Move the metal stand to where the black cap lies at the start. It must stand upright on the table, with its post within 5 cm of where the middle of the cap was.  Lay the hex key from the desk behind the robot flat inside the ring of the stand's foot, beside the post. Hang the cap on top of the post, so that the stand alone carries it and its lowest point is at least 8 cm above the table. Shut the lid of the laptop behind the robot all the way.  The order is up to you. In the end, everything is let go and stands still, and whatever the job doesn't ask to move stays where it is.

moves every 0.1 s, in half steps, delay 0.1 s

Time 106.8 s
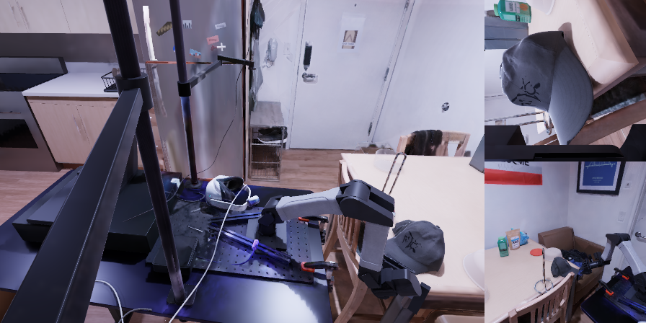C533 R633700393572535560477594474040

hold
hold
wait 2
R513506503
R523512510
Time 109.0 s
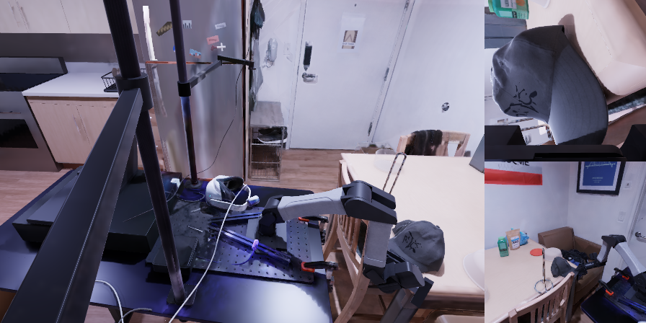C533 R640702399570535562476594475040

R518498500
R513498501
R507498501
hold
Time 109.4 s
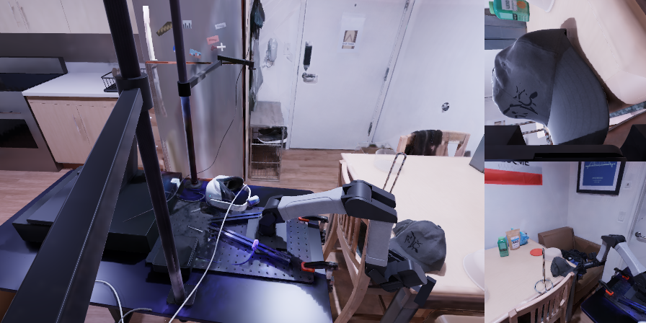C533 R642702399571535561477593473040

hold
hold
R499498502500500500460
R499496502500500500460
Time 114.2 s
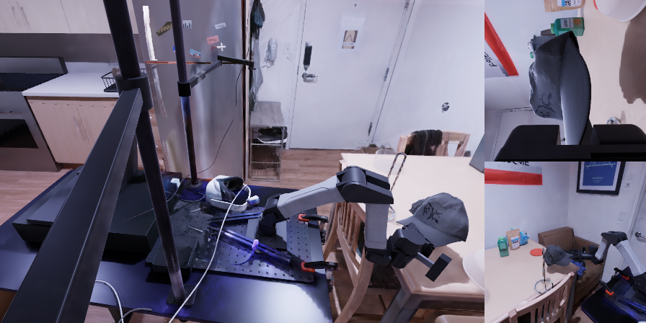C533 R655669410582507557491600500005

R571508531508522518496
R581510532510526519496
R565510525508520515496
R565516535508520518496
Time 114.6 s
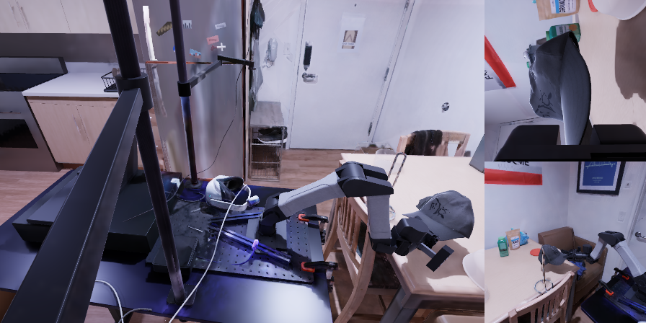C533 R665668416586511551486599504005

R566520537508520521496
R578520539510524522496
R564516530508520518496
R563516531510520519496
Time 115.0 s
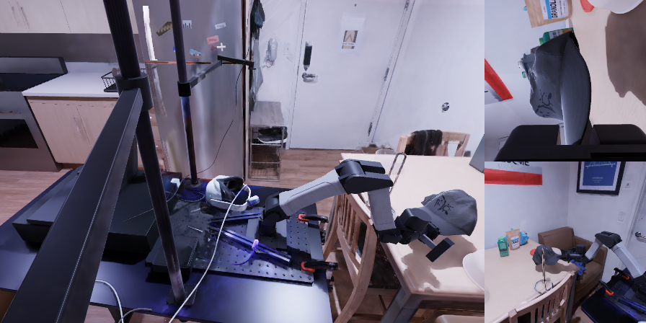C533 R674669424588516545478597508005

R567518532510522519496
R576520540510524522496
R560518529508520518496
R558522534508518518496
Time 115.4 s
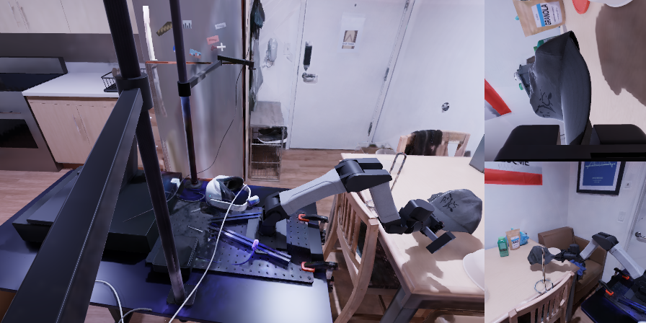C533 R683670431590521539472595513005

R563528534507520519496
R563532528507520519496
R561542527507518517496
R558552527507516517496
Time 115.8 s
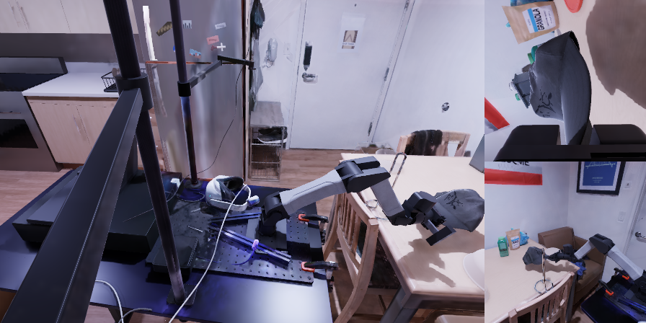C533 R691672437590525535468593517005

R551568518505512512496
R540580509502510513496
R518574500485502505514
R505560497472496499500
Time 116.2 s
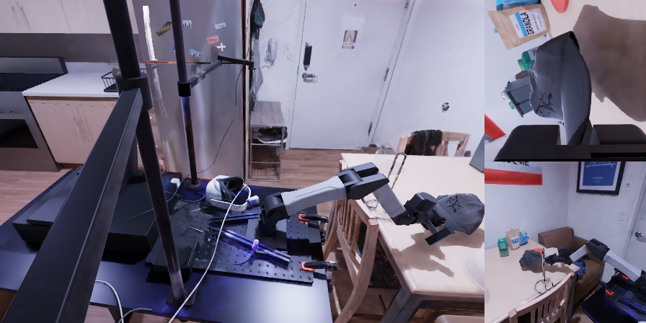C533 R698682441590529532463591519005

R497540497457490491509
R496532499450488488493
R491544498453488493513
R489552498459490498515
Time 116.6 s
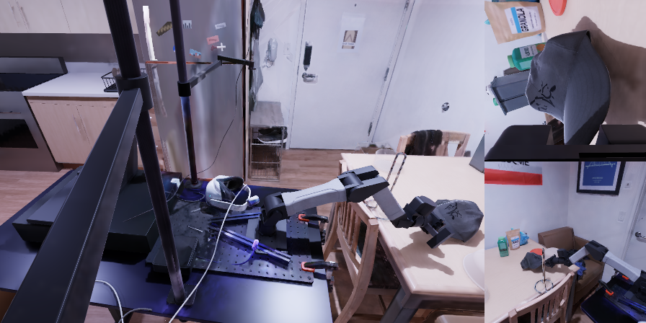C533 R697687441590531531467595500022

R486556498466492505506
R489550498475496507500
R487550499481498510513
R487550499486498509513
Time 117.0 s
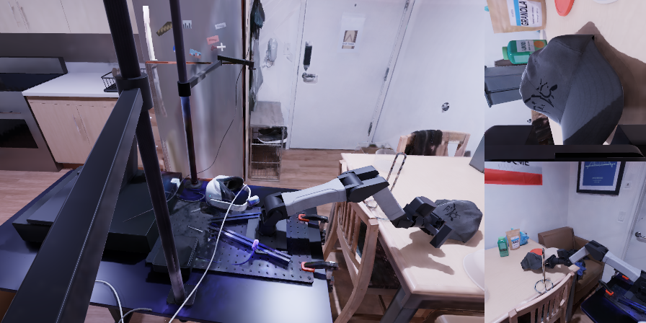C533 R696690440589534531468594488031

R486550501489498512507
R486552501489500512500
R486556501491500513500
R485556502491500513500
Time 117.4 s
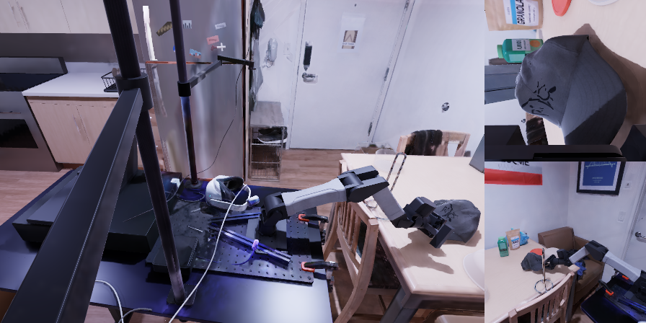C533 R696691440588536530467593485041

R485554502491500513500
R486550501492500512500
R489546501494500510500
R489542501495500509500
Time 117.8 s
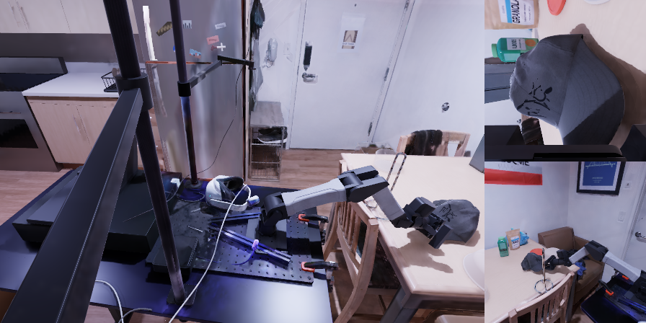C533 R695693440587539530465592483041

R489542501495500509500
R490540499495500509500
R492536501496500507500
R494524500498500506500
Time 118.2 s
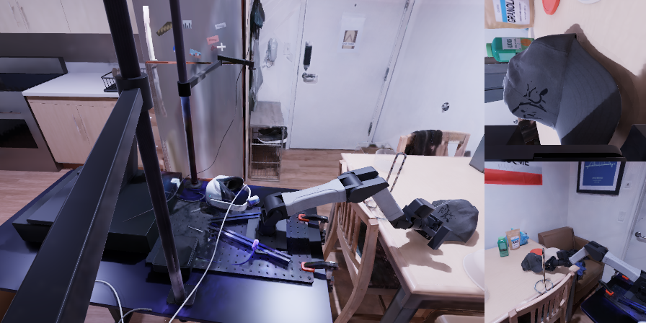C533 R694697440586541529463591482041

R499506502
R504490501
R507482501
R507482501
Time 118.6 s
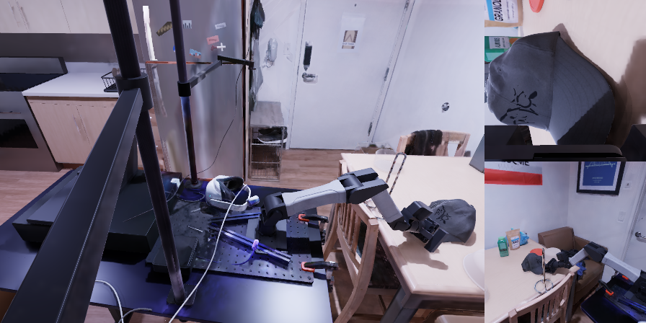C533 R692701440585544529460590481041

R507482501
R507482501
R507484501
R506486500
R504488501
R503490500
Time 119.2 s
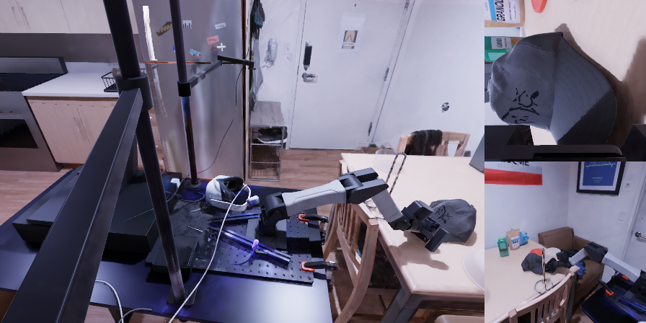C533 R693700440585544529460590481041

R503490500
R503490500
R503490500
R503492500
R503492500
R503492500
R503492500
R503492500
R481486491497500503500
R459480486495500509500
R439472478494500513500
R435456475495500512500
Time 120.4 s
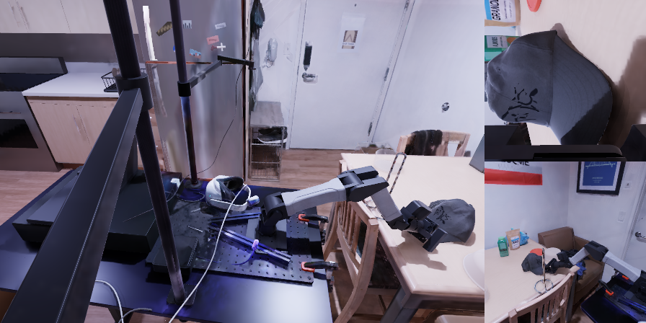C533 R687700440583548529456587480041

R436420481497500497500
R437394484499500486500
R425392503490502484500
R418394524482502481500
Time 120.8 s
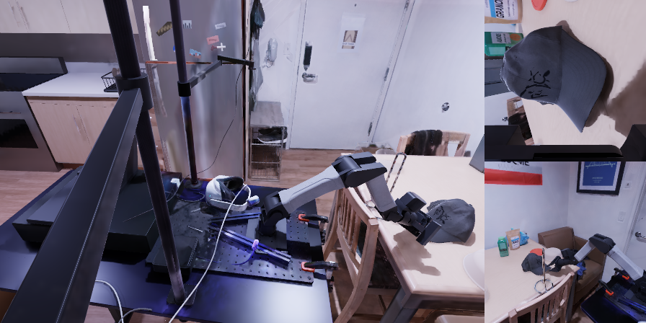C533 R676687439583548528456587479041

R420416536475504486500
R423440552474502490500
R427462547474502496500
R444490518479504500500
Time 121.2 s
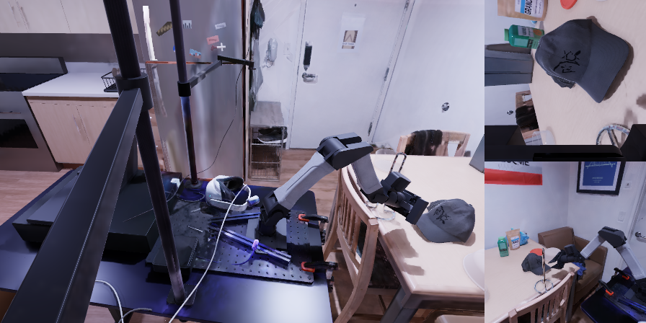C533 R664672448586544525464588469041

R444496507479508503500
R438496507476508506500
R423490515473508506500
R436492518479504506500
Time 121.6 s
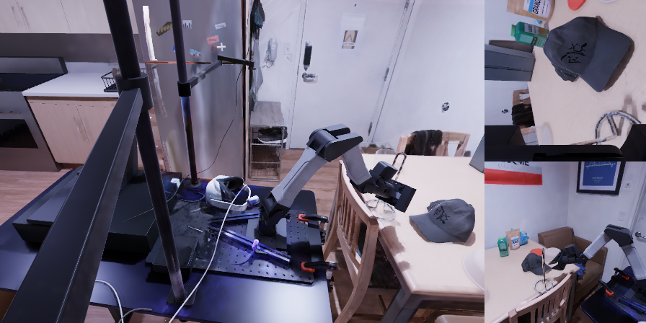C533 R657667452588544518465585462041

R433494521475504507500
R429504515470508511500
R416510514463510515500
R431518503468508515500
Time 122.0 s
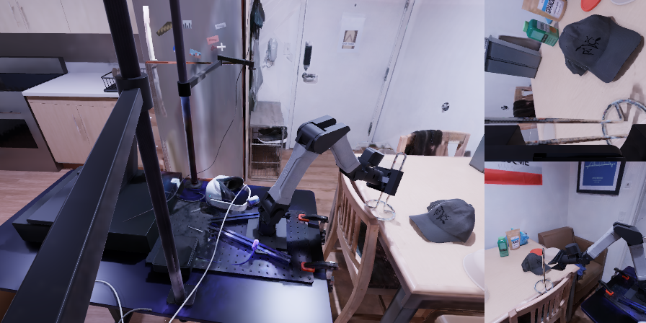C533 R649660460589543514468583454041

R434512506461508514500
R434510503450510515500
R445506499440512514500
R459492504437510511500
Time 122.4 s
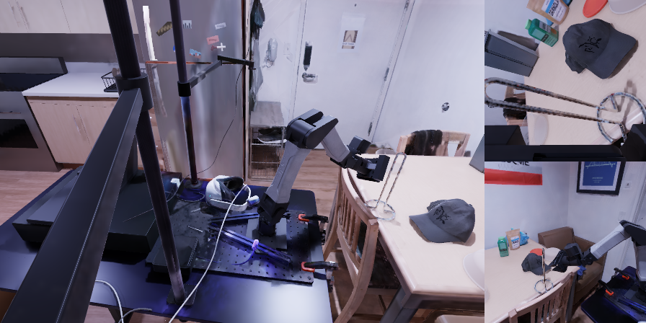C533 R641657466589546505466573441041

R487480497437512508505
R503482479434514509505
R512498471431514509506
R515522468427512513500
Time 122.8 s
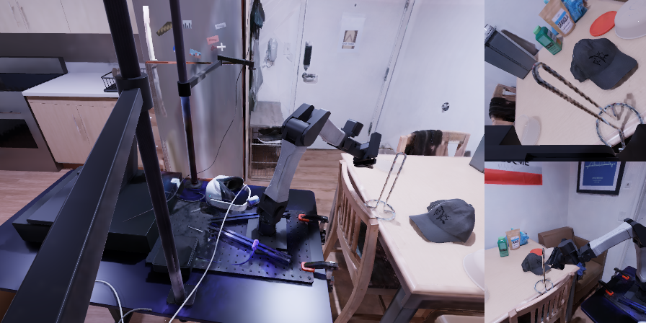C533 R642645471591541494468562429045

R513546467423512521505
R511552472422510522500
R513540476423510521505
R514528478425508516500
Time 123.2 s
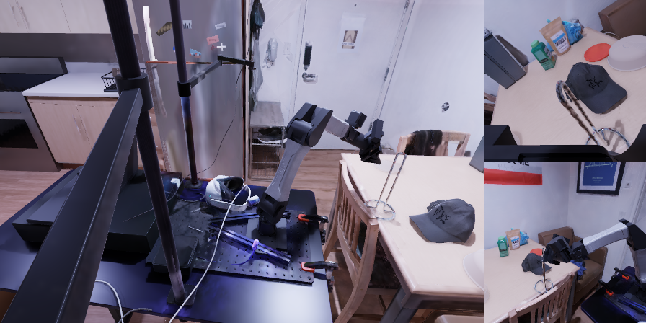C533 R648641471590536476463537415050

R516522479425508516505
R517522478425508516500
R508532478442508518500
R497542476459506517500
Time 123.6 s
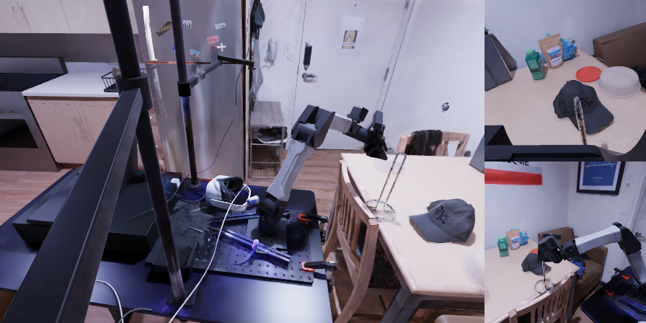C533 R653637471589527464460514410054

R489548477470504516500
R489548482478502516500
R489550488481500515500
R491550489484500515500
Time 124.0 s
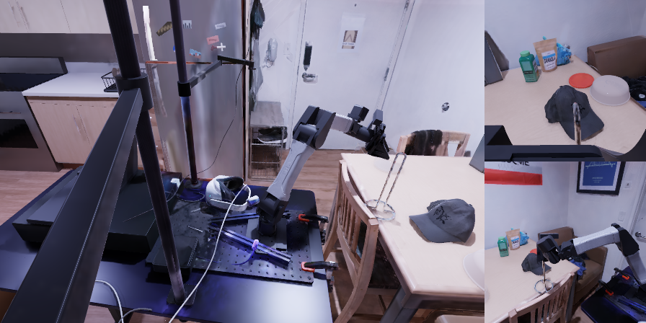C533 R653637469588526461458507409054

R491548492485500514500
R494538495491500511500
R495522496495500506500
R497506497
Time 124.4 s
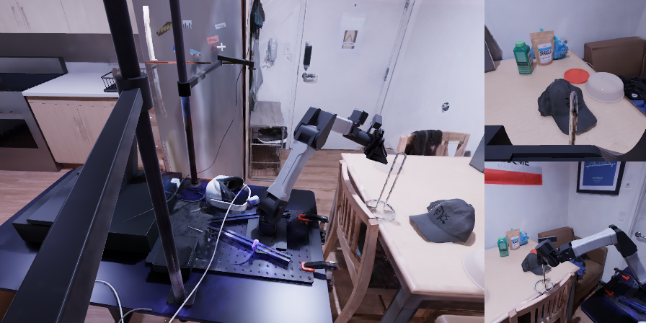C533 R652643468587529459458499409054

hold
hold
R519504490501498498496
R540510479501494498500
R554514475501492498492
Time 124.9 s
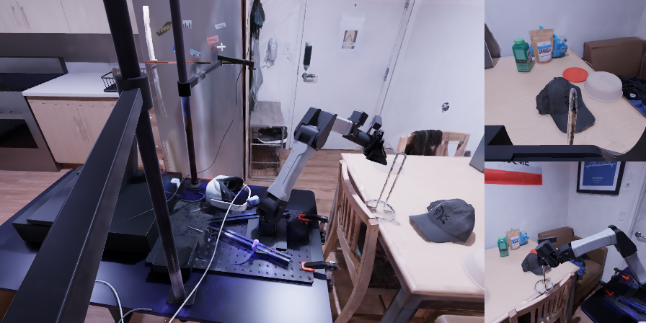C533 R652643468587529460459496409047

R562516475505492497500
R561516479505492497500
R546510493507492495500
R538506502507490495496
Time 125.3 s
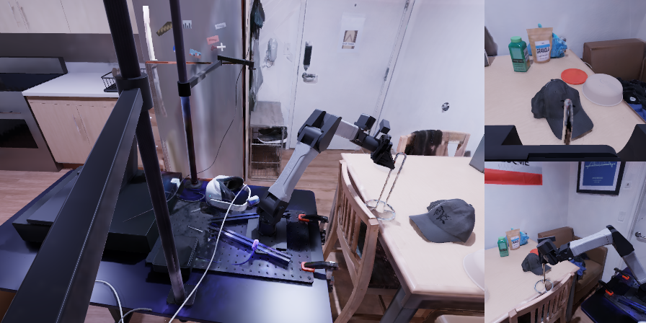C533 R659647462587530460459494409044

R534500506510490495500
R537498503510492495500
R538500496508494494500
R539500495508494494500
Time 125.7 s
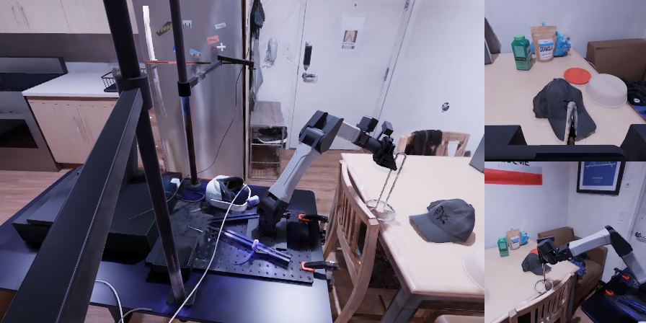C533 R660648462587530462462494408039

R540494497509494492500
R540490500511494491500
R534488503511494491495
R529486507511494491495
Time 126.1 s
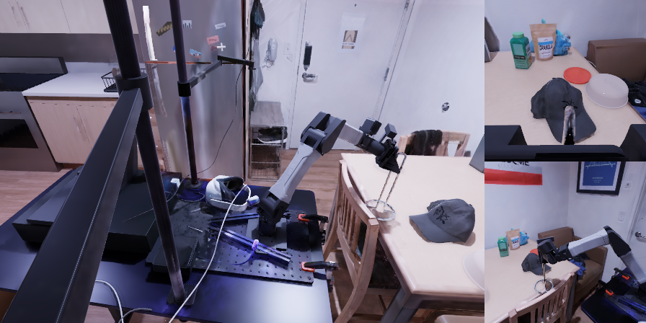C533 R663650460588531463463494407038

R527484508511494491500
R525484508509496492500
R523484507509496492500
R522484506509498492500
